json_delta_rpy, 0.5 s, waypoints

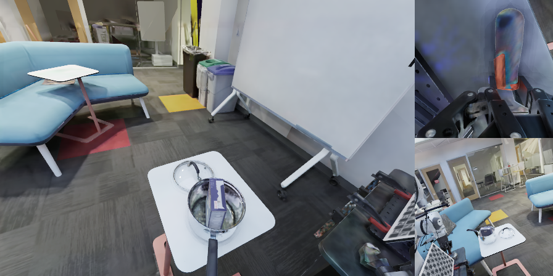R 86 233 153, -3 -25 -97, 50 83 -23, 29. Camera 222 643 537, 66 -49 -57, -53 -84 11

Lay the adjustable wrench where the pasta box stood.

{"arm": {"position": {"x": 49.4, "y": 28.4, "z": 53.1}, "rotation": {"roll": 0.5, "pitch": 0.1, "yaw": 5.0}, "grip": 0.00}}
